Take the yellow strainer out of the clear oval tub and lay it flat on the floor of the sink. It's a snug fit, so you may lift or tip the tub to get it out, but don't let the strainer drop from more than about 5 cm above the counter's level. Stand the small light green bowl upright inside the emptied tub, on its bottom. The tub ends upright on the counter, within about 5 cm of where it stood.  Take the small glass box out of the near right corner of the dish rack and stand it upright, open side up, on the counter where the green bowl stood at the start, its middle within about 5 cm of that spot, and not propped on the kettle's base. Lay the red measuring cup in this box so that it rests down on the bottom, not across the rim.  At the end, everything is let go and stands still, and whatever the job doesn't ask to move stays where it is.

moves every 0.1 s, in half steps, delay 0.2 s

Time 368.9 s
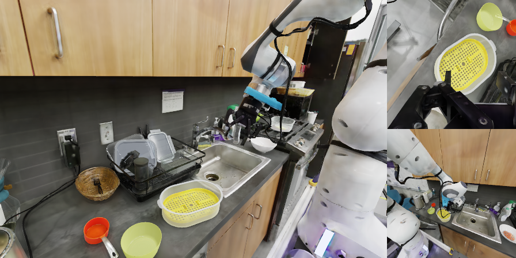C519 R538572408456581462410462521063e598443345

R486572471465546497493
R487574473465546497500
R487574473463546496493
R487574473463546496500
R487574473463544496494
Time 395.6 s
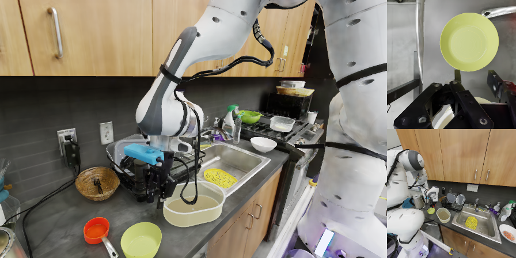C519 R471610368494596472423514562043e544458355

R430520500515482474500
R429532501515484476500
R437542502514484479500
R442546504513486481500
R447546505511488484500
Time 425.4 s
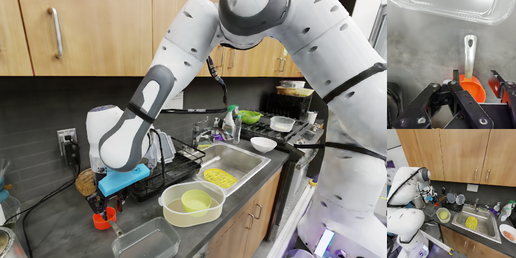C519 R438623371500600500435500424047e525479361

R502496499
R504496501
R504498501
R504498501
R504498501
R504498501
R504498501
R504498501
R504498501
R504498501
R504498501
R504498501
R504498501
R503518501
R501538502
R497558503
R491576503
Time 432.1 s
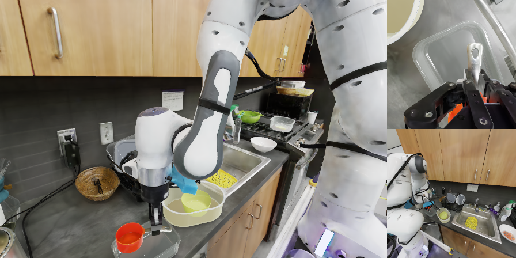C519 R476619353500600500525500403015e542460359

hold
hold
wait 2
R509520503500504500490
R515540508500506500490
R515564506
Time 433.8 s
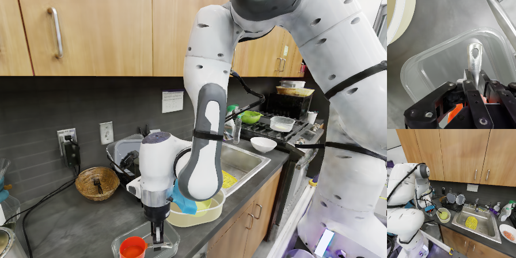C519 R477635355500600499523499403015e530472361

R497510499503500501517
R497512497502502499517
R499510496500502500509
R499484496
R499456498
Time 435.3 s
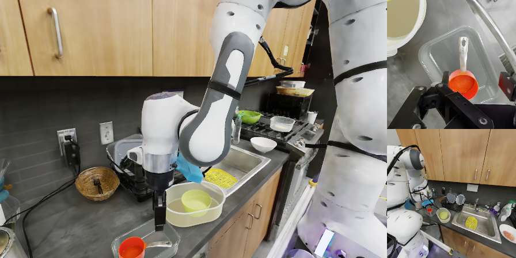C519 R480608354498600500521501402081e551454357

R524492496
R522490497
R516490499
R511490501
R506492500
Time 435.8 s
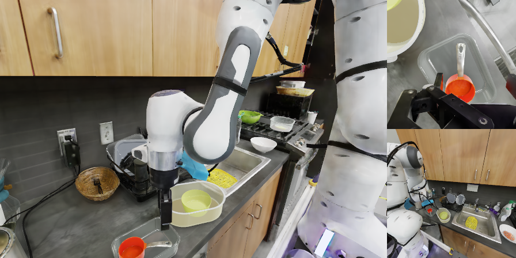C519 R483608353500600499522499402088e554452355

R502496499
hold
hold
R498504501
R497504499
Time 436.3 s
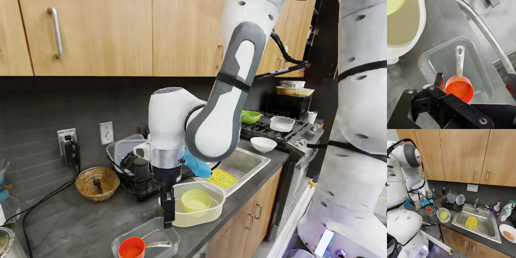C519 R484607353500600500522500403088e555451354

R497504499
R497504499
R497504499
R497504499
R497504499
R497504499
R497504499
R497502499
R496502501
R496502501
R496500501
R496500501
R494500502
R496500501
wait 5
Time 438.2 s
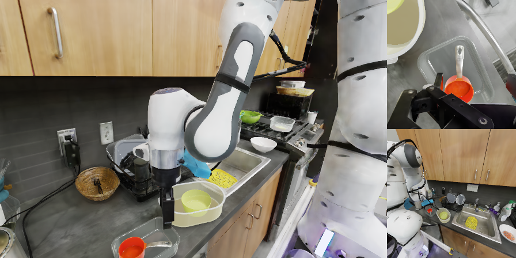C519 R484607353500600500522500402088e555451355

hold
hold
hold
hold
hold
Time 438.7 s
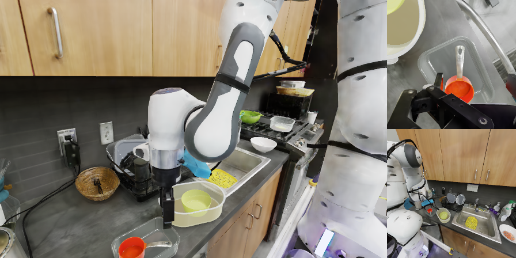C519 R484607353500600500522500402088e555451355

done
